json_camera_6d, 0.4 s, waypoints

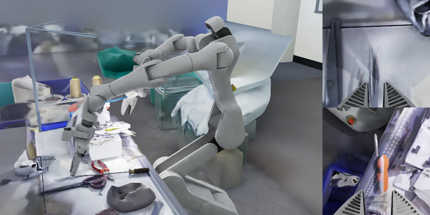R -210 27 2117, -31 88 37, -66 8 -75, 46. L -411 298 1630, -32 92 21, -31 -32 90, 25. Base. Camera 871, 0 -94 -34
{"right": {"position": [-0.210, 0.027, 2.117], "rotation": [0.687, 0.472, -0.552, -0.657, 0.080, -0.749], "gripper": 0.046}, "left": {"position": [-0.411, 0.298, 1.630], "rotation": [-0.895, -0.217, -0.390, -0.314, -0.316, 0.895], "gripper": 0.025}, "base": [0.000, 0.000, 0.000]}

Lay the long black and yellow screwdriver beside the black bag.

{"right": {"position": [-0.210, 0.027, 2.117], "rotation": [0.687, 0.473, -0.552, -0.657, 0.080, -0.750], "gripper": 0.046}, "left": {"position": [-0.380, 0.270, 1.621], "rotation": [-0.947, -0.318, -0.034, 0.079, -0.336, 0.939], "gripper": 0.025}, "base": [0.000, 0.000, 0.000]}
